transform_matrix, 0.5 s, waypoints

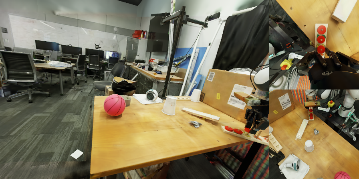R 369 -209 48, 1 0 -100, 80 -60 1, 36. Camera 91 535 330, 91 -30 -29, -28 -95 13
matrix: 0.601 0.799 0.010 0.369 0.800 -0.601 0.000 -0.209 0.006 0.008 -1.000 0.048; gripper: 0.036

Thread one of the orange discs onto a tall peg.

matrix: 0.594 0.804 0.006 0.380 0.804 -0.594 0.003 -0.209 0.006 0.003 -1.000 0.037; gripper: 0.006
